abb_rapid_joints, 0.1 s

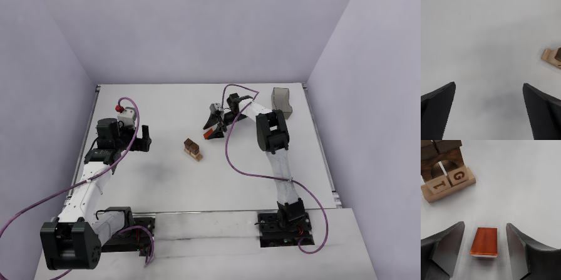R joints 17 147 115 -58 -76 -89, 412 -14 41, -29 93 -24, 95 30 -2, 55. L joints -1 59 41 -18 13 4, 310 263 168, 78 -25 -57, -25 -96 8, 91. Camera -166 18 952, 51 -4 -86, -4 -100 3
T_ROB_R: MoveAbsJ [17.5,147.1,114.7,-57.6,-75.9,-88.8], vmax, fine, tool0;
T_ROB_R: g_MoveTo 54.9;
T_ROB_L: MoveAbsJ [-1.4,59.4,41.3,-17.8,13.4,3.6], vmax, fine, tool0;
T_ROB_L: g_MoveTo 90.8;

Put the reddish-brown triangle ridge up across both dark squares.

T_ROB_R: MoveAbsJ [16.1,145.3,108.8,-49.6,-79.3,-85.1], vmax, fine, tool0;
T_ROB_R: g_MoveTo 55.7;
